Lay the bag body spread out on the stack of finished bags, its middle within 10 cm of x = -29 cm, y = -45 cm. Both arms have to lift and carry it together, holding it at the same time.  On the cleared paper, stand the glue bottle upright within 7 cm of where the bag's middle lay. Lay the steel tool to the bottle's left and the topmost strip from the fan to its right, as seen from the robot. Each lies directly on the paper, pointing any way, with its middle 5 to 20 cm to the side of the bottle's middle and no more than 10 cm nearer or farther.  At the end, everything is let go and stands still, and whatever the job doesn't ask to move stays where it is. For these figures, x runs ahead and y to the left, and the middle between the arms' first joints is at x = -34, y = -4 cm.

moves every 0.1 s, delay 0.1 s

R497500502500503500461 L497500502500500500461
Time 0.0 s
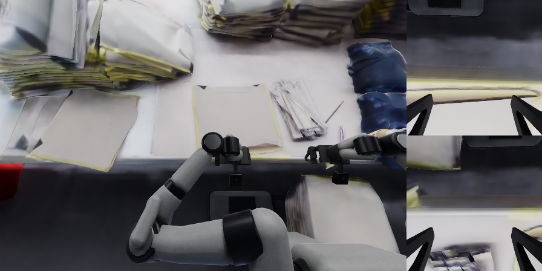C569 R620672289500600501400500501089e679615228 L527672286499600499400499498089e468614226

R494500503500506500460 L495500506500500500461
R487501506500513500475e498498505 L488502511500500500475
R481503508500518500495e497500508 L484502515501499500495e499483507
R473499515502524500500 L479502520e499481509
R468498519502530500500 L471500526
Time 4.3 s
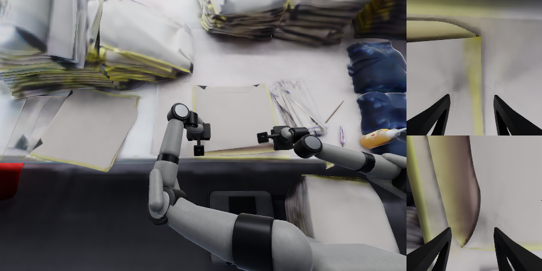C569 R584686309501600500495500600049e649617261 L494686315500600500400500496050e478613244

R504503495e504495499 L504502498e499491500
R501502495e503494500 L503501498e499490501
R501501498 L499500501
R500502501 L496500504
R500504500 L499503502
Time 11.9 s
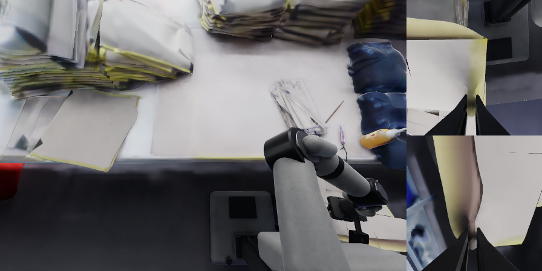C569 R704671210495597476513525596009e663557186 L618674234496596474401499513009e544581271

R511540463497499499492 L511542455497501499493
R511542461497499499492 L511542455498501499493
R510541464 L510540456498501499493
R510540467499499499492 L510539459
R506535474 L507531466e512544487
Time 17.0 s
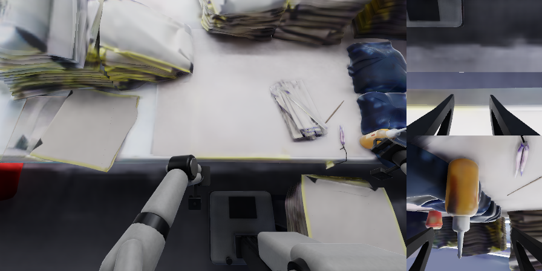C569 R685657301538565566413501549089e672565204 L493671267499600500400499500040e479562212

R499502500 L502500497
R499503499 L502500497
R499503499 L502500497
R499502499 L501500498
hold
hold
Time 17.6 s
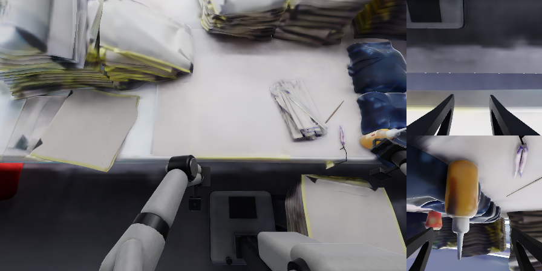C569 R685658301538565566413501549089e672565204 L493671266500600499400500500040e479562212

hold
R504502502
R509504504
R517508509
R522512513
R524517517
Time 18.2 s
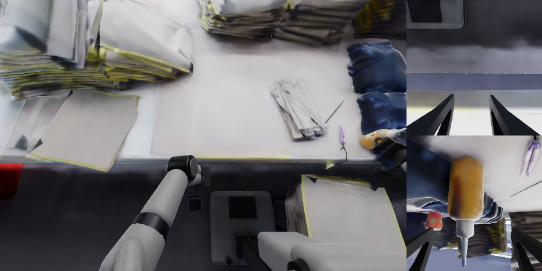C569 R690660304538565566413501549089e673567208 L493671266500600498400500500040e479562212

R521522519
R515524521
R510524521
R505519516
R502513511
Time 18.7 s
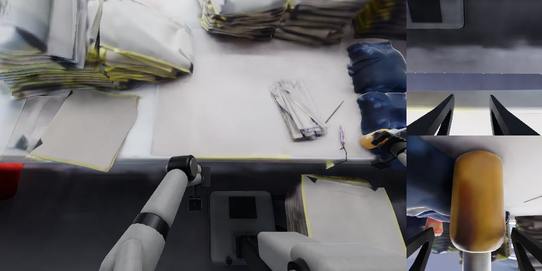C569 R700669314538565566413501549089e676575219 L493671266500600498400500500040e479562212

R500506504500500500461
R500501501500500500461
R499500500500500500475
R500500500500500500487
R500500500500500500488
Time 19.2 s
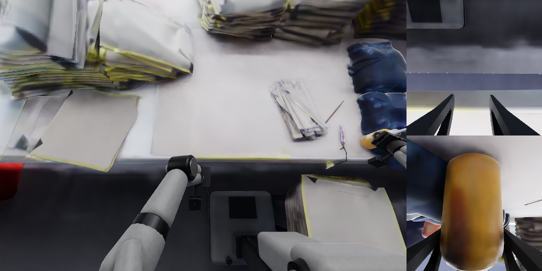C569 R700671316538565566413501549063e676577221 L493671266500600498400500500040e479562212

R499500500500500500488
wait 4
R500494499
R501488499
R495478500
R491467502501499500490
R479462504502497499490
R471461503502497499490
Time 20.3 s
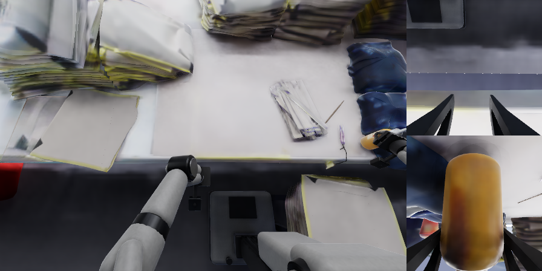C569 R696666314536566566412500547062e675573218 L493671266500600498400500500040e479562212

R454472503502495499490
R444479505502493499490
R436486508502492499490
R434490511501491499490
R431492516502490499490
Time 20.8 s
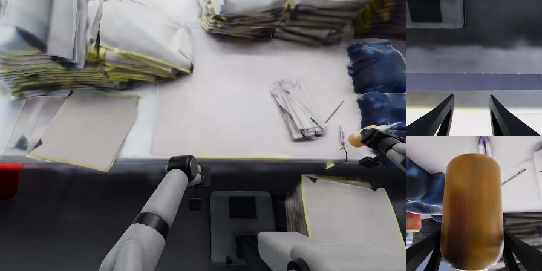C569 R670658314529567569408501538062e674569214 L493671266500600498400500500040e479562212

R430494518502490499490
R430497519502490500490
R430497520502490500490
R429496520502490500490e499524534
R427498520502490500490e497528536
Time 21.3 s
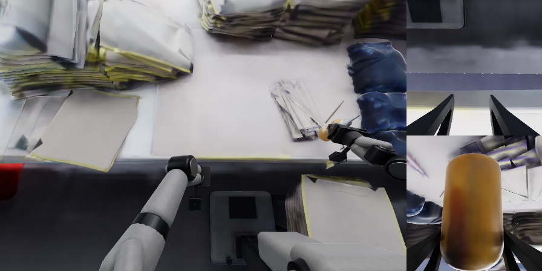C569 R637658322518566573403501523062e673576226 L493671266500600498400500500040e479562212

R428503516500490500490
R429505514499490500490
R430500518501490500490
R431498520502491500490
R429500518502491500490
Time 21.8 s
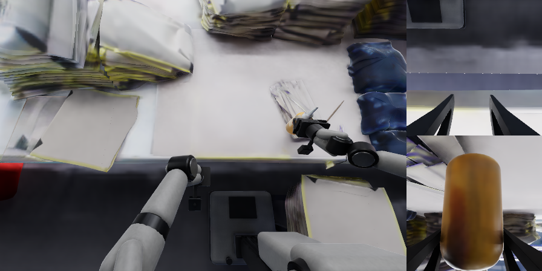C569 R601659330505566575400500506062e667589245 L493671266500600498400500500040e479562212

R428500517501490500490
R428500517501490500490e465532535
R428498518501491501490e461532532
R433501515501491501490
R438505512501492500490
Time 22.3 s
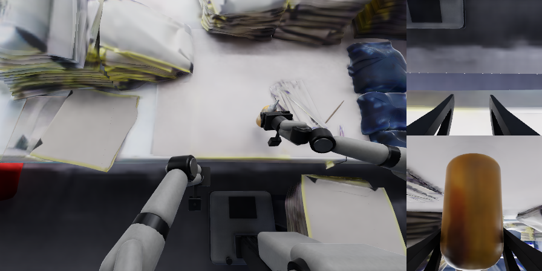C569 R567662338493566575400500491062e651603262 L493671266500600498400500500040e479562212

R449505512502494500490
R455505510502495501490
R467509506501496501490
R475511505
R483511504
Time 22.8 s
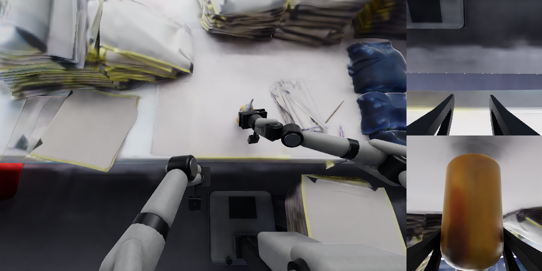C569 R547667342487565575401500483062e635611270 L493671266500600498400500500040e479562212

R486509502
R489505501
R492502501
R495501500500499500528
R497501500500499500528
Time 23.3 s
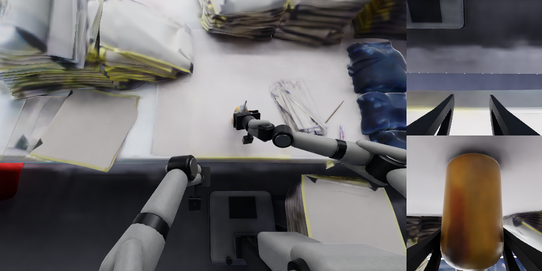C569 R543671343487565575402501483066e630614271 L493671266500600498400500500040e479562212

R499501500500499500520
hold
hold
hold
hold
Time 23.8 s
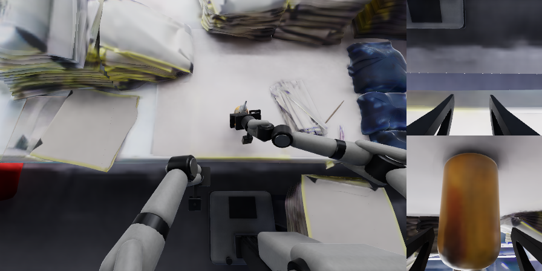C569 R542671343486565575402500482088e630614271 L493671266500600498400500500040e479562212

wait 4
R501496496
R501492491
R505484483
R509479478
R522476478498499498460
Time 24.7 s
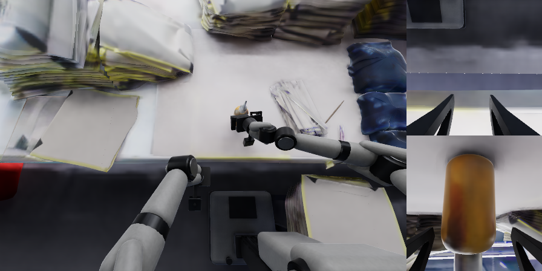C569 R543668338485565575402500481088e633612270 L493671266500600498400500500040e479562212

R533477479496497496460
R549481489495495493473
R556486495493493492494
R565491505491492492500
R569494509491490492500e531470479
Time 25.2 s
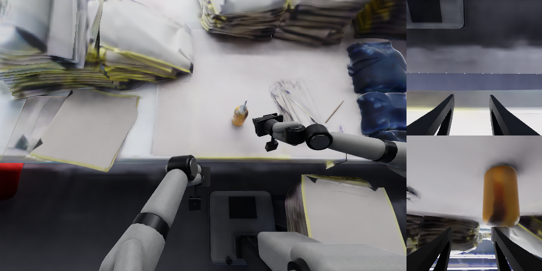C569 R562660331484573566405505470047e649599264 L493671266500600498400500500040e479562212

R571496511490490491500e525476480
R574499512490491491500
R571501514491491492500
R568501516492492492500
R562508520494494494500
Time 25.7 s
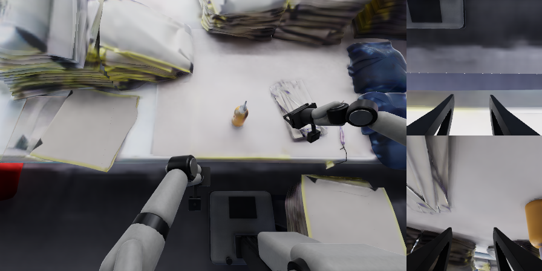C569 R596660336483586548414510451047e659589257 L493671266500600498400500500040e479562212

R557513523495495496500
R551522526497497497500
R544529526497498498500e490521512
R529527523
R522522521
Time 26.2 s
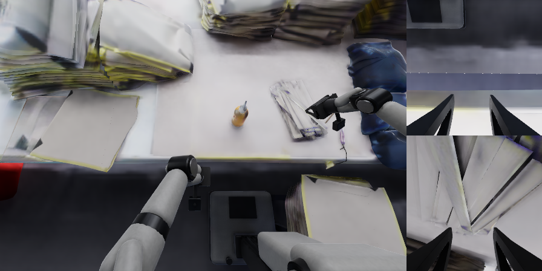C569 R625669349488590541418514445047e658592259 L493671266500600498400500500040e479562212

R511515515
R506510509e487497509
R499504505e490492506
R497496504
R495491505
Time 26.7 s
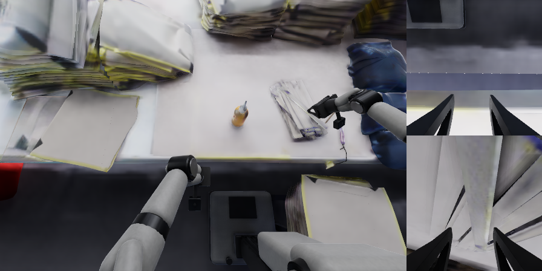C569 R633676354488591540418513445047e652595263 L493671266500600498400500500040e479562212

R495495503
R496498501
R496498501
R497498501
R499498501
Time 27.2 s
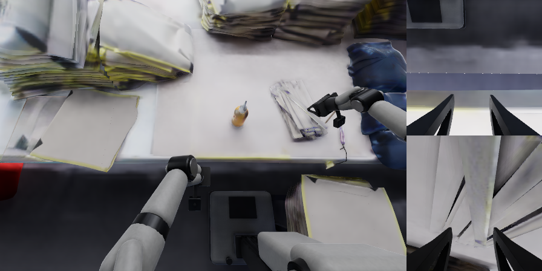C569 R632675354487590541418513445047e652595263 L493671266500600498400500500040e479562212

hold
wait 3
R499502501
R498503501
R496504501
R498504501e491493504
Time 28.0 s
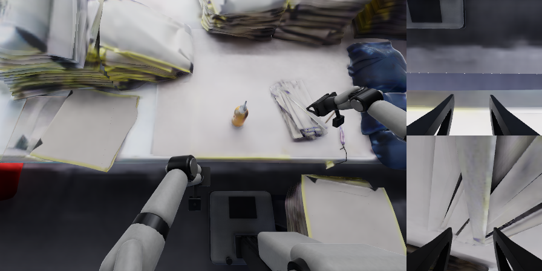C569 R630675355486590541418513444047e651594264 L493671266500600498400500500040e479562212

R500505501e489491505
R499503503
R497499506
R498502503
R501504501
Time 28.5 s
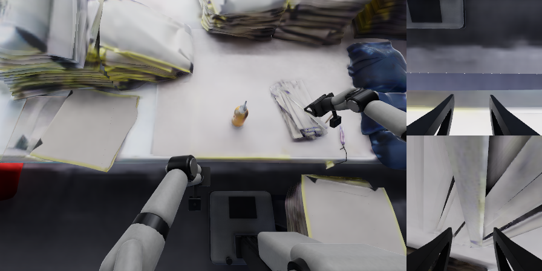C569 R629677355486590541418512444047e648593265 L493671266500600498400500500040e479562212

R502506501e492495503
R502507500e491495503
R500505500
R499499503
R502502502
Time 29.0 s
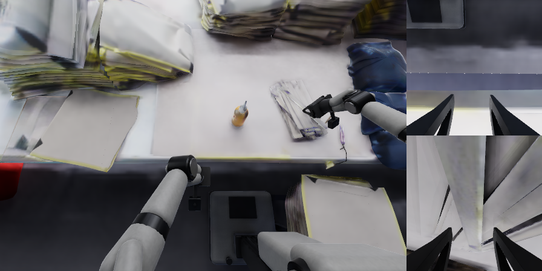C569 R628679355486590540418512444047e646592266 L493671266500600498400500500040e479562212

R503505501
R502507501
R501506500e493498502
R501507499e493498502
R500505499
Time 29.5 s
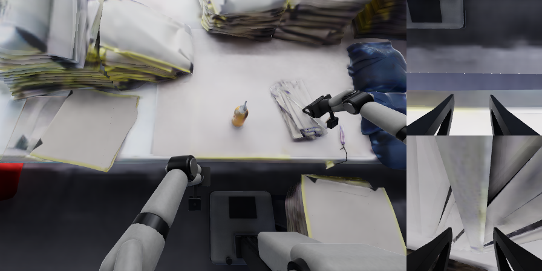C569 R629681355486590541418513444047e644592267 L493671266500600498400500500040e479562212

R499501501
R500504500
R501506500
R501504500
R501507499
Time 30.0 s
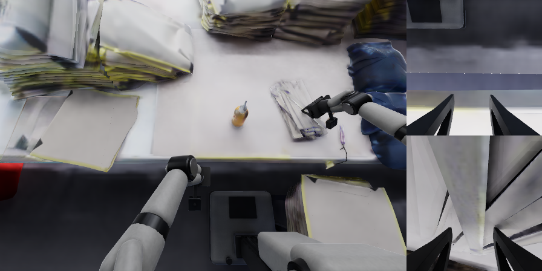C569 R629681356486590541418513444047e643592267 L493671266500600498400500500040e479562212

R501508498
R501508498
R501509497
R501511497e494502502
R500500500500500500500
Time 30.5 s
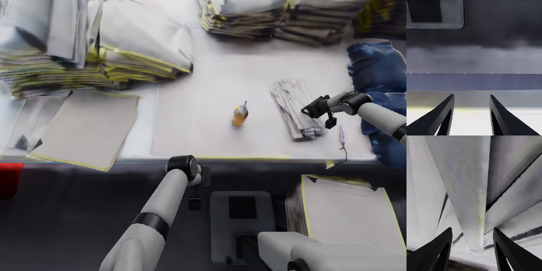C569 R629682357486590542418513445047e643593267 L493671266500600498400500500040e479562212

R500500500
hold
R500502499
R500503498500500500460
R500503498500500500460
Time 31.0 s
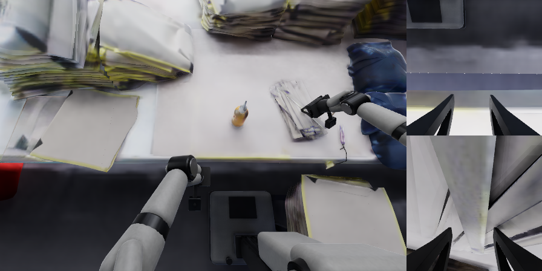C569 R628682357486589543418514445040e642593268 L493671266500600498400500500040e479562212

R502503498499500500467
R502503499499500500487
R501502499500500500492
R501503498499500500492
R501502499500500500492
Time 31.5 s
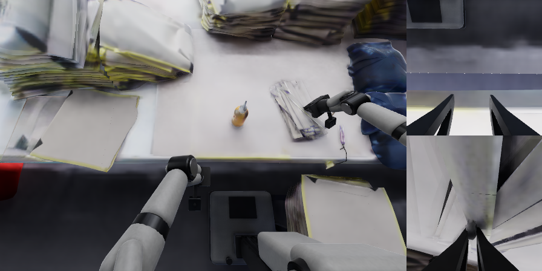C569 R628682357485589543418513445009e642592268 L493671266500600498400500500040e479562212

R500502499
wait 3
R500496498
R499490497
R497478496
R495467496
R488458495501502499492
R483457493501505499492
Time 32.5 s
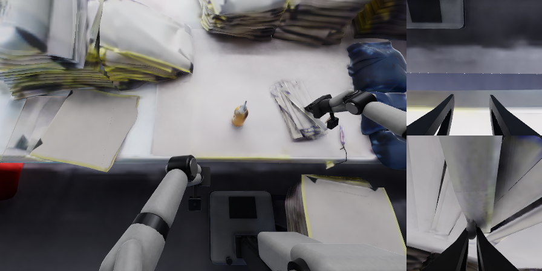C569 R626676354485590542418512445009e645587265 L493671266500600498400500500040e479562212

R469466490501507501492
R460473488500509502492
R449486486499512502492
R442495487499514502492e497504504
R440501488499513502492e494511508
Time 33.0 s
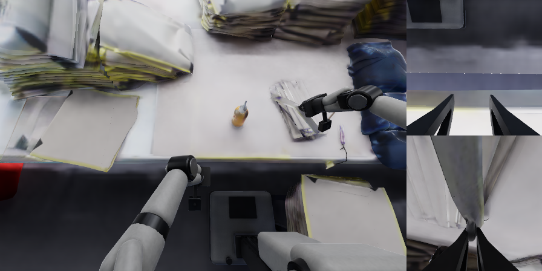C569 R608664347490590543408509461009e647579263 L493671266500600498400500500040e479562212

R440509485498511503492
R451519486497509503492
R458519490498507502492
R470523494499505501492
R477527495500503501492
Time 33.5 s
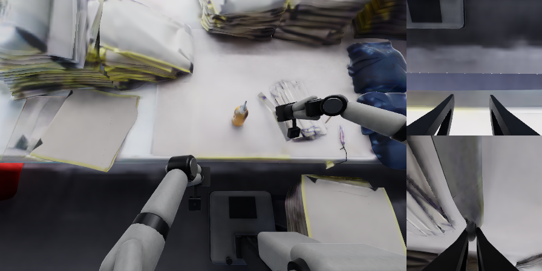C569 R584670342494591542403503478009e642586267 L493671266500600498400500500040e479562212

R486530497
R492531499
R494524501e494521504
R493519500e495518503
R495512501
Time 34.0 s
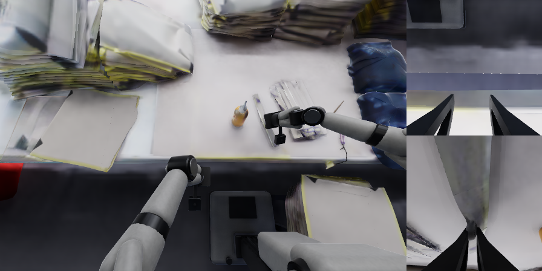C569 R578685340493591541402502480009e638595270 L493671266500600498400500500040e479562212

R497507502
R497501503501500499540
R498498503501500499540
R499497503501500500531
R501497503501500499511
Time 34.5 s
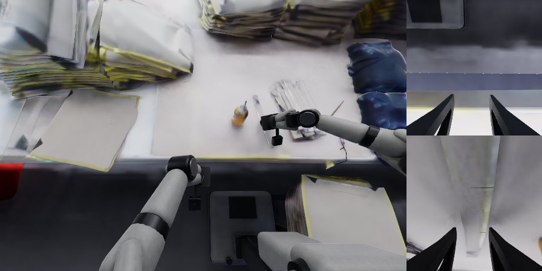C569 R576688339493591540402502479041e637598270 L493671266500600498400500500040e479562212

R500497503
R501498503
R500498502
hold
hold
hold
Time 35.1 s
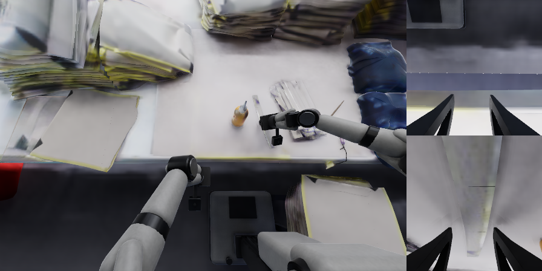C569 R576688340494591541402503479047e637598270 L493671266500600498400500500040e479562212

hold
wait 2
R501495499
R501489499
R507480498500501501500
R511474497499503501500
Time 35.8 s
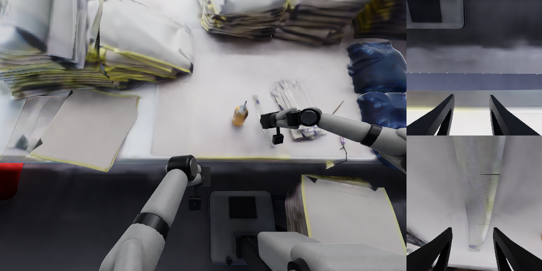C569 R577685341495591542402504480047e638596270 L493671266500600498400500500040e479562212

R526470499500508500487
R535469500500511500487
R550476501500516501493
R560482504500520501500
R569490503500522500500e532494478
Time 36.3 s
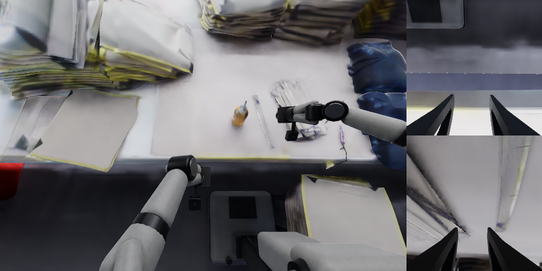C569 R593672341501591542400503498033e648587264 L493671266500600498400500500040e479562212

R570493503500524501500e530498478
R571498501499525502500
R572503498498524501500
R570501500499524501500
R572498503500525501500
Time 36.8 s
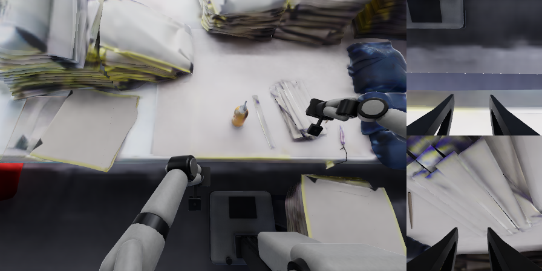C569 R626667344517590539407501537033e659584255 L493671266500600498400500500040e479562212

R568506504499522501500
R563515505499519501500e508516497
R551527506499514501500e504524503
R544536506498510501500
R532539506498506501500
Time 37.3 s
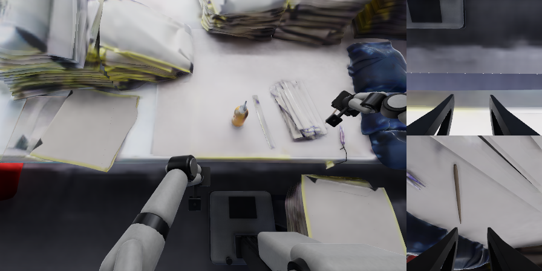C569 R659669350529590533426499567033e662588253 L493671266500600498400500500040e479562212

R514536509
R503526508
R500520505
R499512502
R497506500
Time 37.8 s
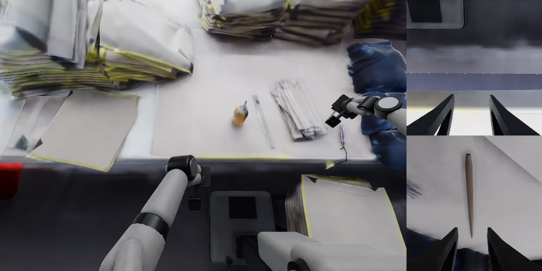C569 R668682353530590530429500570033e659597258 L493671266500600498400500500040e479562212

R496504499
R497503499
R497503499
R497503499
R498503499
R499503499
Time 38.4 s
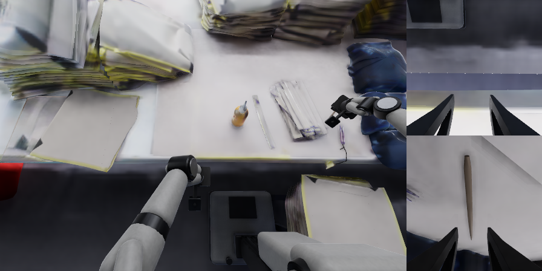C569 R667682353529591530428500570033e658597259 L493671266500600498400500500040e479562212

hold
hold
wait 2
R500502500499500501500
R501504499
R501505500498500501500
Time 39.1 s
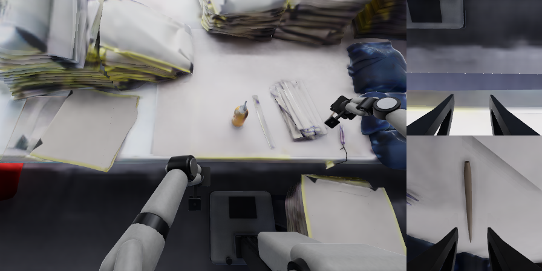C569 R667683353528591530428499569033e658598259 L493671266500600498400500500040e479562212

R501506499498499502500
R500505500498499502500
R501505500
R500505500
R499505500
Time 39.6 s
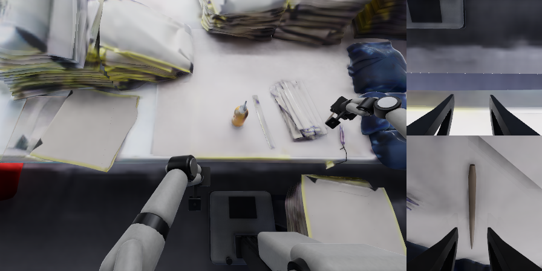C569 R668685353526593527427500569033e657599260 L493671266500600498400500500040e479562212

R500505500
R501505501
R501503501
R500504501
R500504501
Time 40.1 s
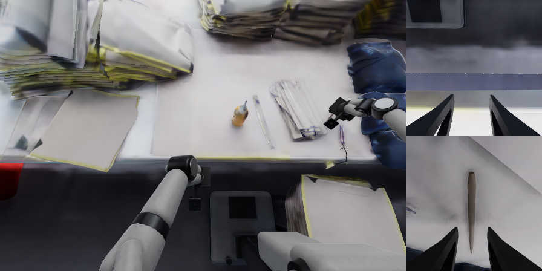C569 R667688353525593527427500568033e656601261 L493671266500600498400500500040e479562212

R500506500
R500504500
R500503500
R500504501
R501503501
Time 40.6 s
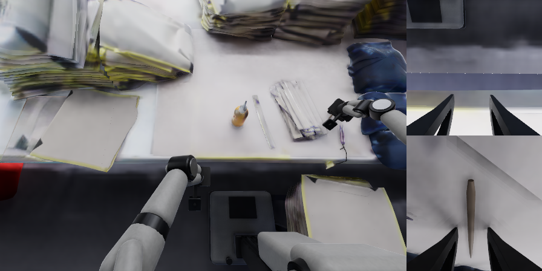C569 R667689353525593527427500568033e655602261 L493671266500600498400500500040e479562212

R501504500
R500506500
R500500500
R500500500
hold
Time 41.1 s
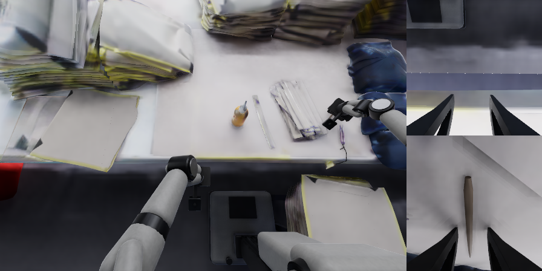C569 R667690353525593528427499568033e655602262 L493671266500600498400500500040e479562212

hold
R500501500500500500495
R500502500500500500495
R500502500500500500494
R501502499500500500494
R501502499500500500494
R501501499500500500494
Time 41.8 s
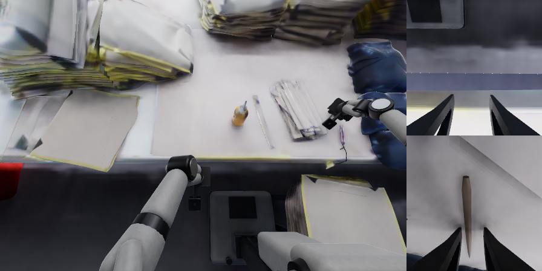C569 R667690354525593528427499568024e655602262 L493671266500600498400500500040e479562212

R501501499500500500494
R501501500500500500494
R500501500500500500494
R501502499500500499494
R501501499500500499495
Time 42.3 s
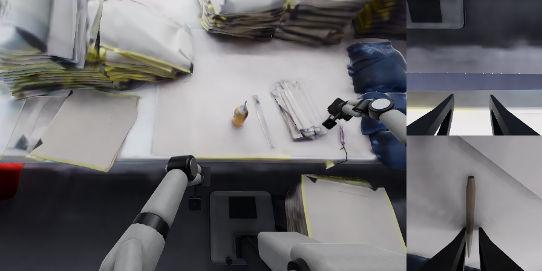C569 R667690354525593528427499568013e655602262 L493671266500600498400500500040e479562212

R500501498499500500495
R501502498499500500495
R500501500500500500495
R501501499500500500495
R502501499500501499495
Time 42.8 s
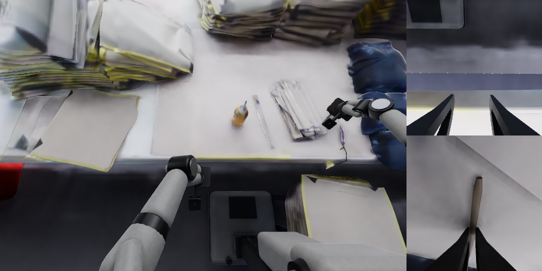C569 R667690354525593528427499568006e655602262 L493671266500600498400500500040e479562212

R500501500500500500507
R499502499
hold
hold
R502495499500501499490
R502490499
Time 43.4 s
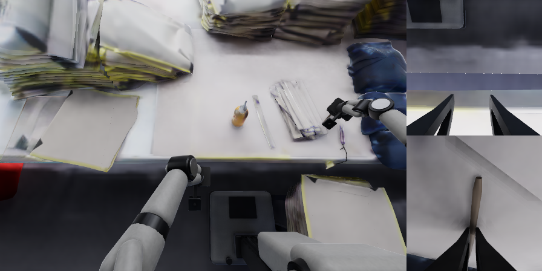C569 R667690354525593528427499568006e655602261 L493671266500600498400500500040e479562212

R497481495
R492471496
R482460495
R476454492503500500494
R464459483502496500494
